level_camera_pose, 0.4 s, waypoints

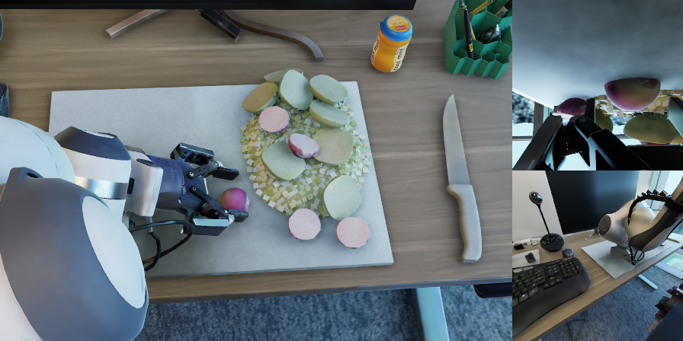R 21 829 482, 84 51 18, -21 0 98, 72. Camera 861, 5 84 54, 100 -6 0
R505707371584551518479500598072

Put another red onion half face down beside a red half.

R508695373584551518479500598071
